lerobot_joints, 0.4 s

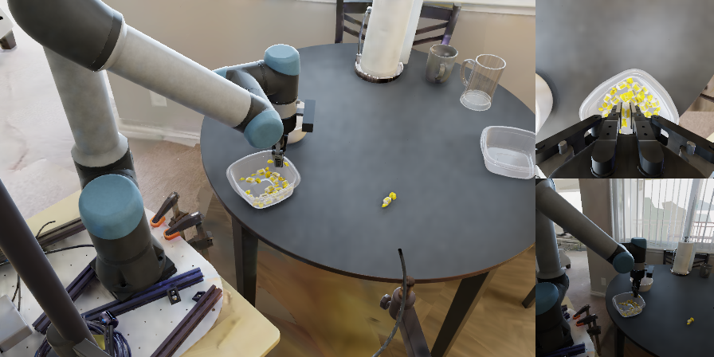R joints -204 -88 130 -131 -90 27, 424 -46 108, 0 0 -100, -79 -62 0, 11. Camera -208 -646 916, 49 50 -71, 71 -70 0
{"j1.pos": -204.4, "j2.pos": -88.4, "j3.pos": 129.7, "j4.pos": -131.0, "j5.pos": -90.0, "j6.pos": 27.5, "grip.pos": 12}

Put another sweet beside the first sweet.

{"j1.pos": -210.5, "j2.pos": -71.5, "j3.pos": 109.0, "j4.pos": -127.1, "j5.pos": -90.2, "j6.pos": -10.7, "grip.pos": 0}
